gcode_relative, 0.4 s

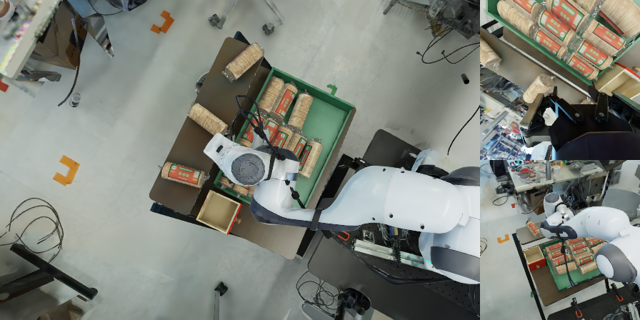R 762 138 200, 25 -10 -96, -60 76 -24, 78. Camera 655 237 1225, 6 -11 -99, -85 -52 0

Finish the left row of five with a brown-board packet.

G91 G1 X33.2 Y66.3 Z20.2 A10.1 B-0.8 C-13.3 S78.2
